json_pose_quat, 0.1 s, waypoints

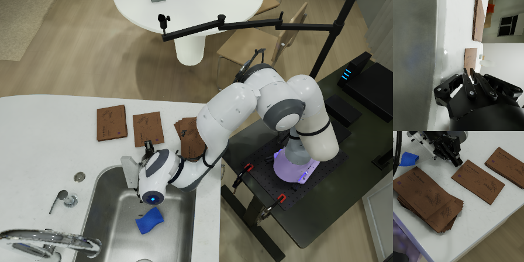R 489 -389 25, -36 -79 -50, -20 -46 86, 16. Camera 681 196 1039, -33 -44 -84, -81 59 1
{"arm": {"position": [0.489, -0.389, 0.025], "rotation": [0.486, 0.848, -0.181, -0.109], "gripper": 0.016}}

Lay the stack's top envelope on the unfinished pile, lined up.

{"arm": {"position": [0.494, -0.370, 0.058], "rotation": [0.487, 0.843, -0.196, -0.113]}}
